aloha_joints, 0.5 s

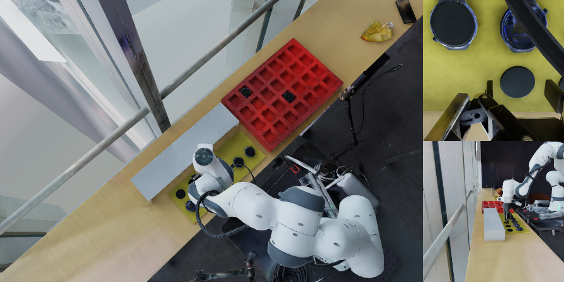R joints 52 40 -30 -117 35 149 -4, 548 199 24, 0 -1 -100, -2 100 -1, 64. Camera 341 362 1466, 20 -19 -96, -67 -74 1
[0.906, 0.692, -0.527, -2.035, 0.618, 2.593, -0.075, 0.73]

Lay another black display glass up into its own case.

[0.891, 0.691, -0.513, -2.037, 0.624, 2.599, -0.072, 0.73]
